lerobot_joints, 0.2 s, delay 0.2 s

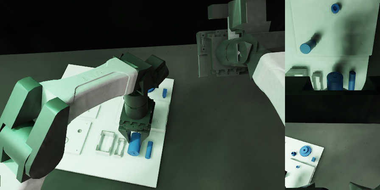R joints 0 72 71 -43 -1 1, 330 -249 215, 72 1 -69, 0 -100 -2, 70. L joints -46 121 98 -64 -2 -28, 253 -35 51, 7 -2 -100, -31 -95 0, 27. Camera -121 -8 717, 62 -8 -78, -13 -99 0
{"right_j1.pos": -0.1, "right_j2.pos": 72.3, "right_j3.pos": 71.1, "right_j4.pos": -42.9, "right_j5.pos": -1.0, "right_j6.pos": 0.7, "right_grip.pos": 94, "left_j1.pos": -46.3, "left_j2.pos": 120.8, "left_j3.pos": 98.1, "left_j4.pos": -63.7, "left_j5.pos": -2.0, "left_j6.pos": -28.4, "left_grip.pos": 37}

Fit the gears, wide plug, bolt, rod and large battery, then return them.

{"right_j1.pos": -0.1, "right_j2.pos": 72.3, "right_j3.pos": 71.1, "right_j4.pos": -42.9, "right_j5.pos": -1.0, "right_j6.pos": 0.7, "right_grip.pos": 94, "left_j1.pos": -46.7, "left_j2.pos": 121.1, "left_j3.pos": 97.9, "left_j4.pos": -63.5, "left_j5.pos": -1.8, "left_j6.pos": -29.2, "left_grip.pos": 0}
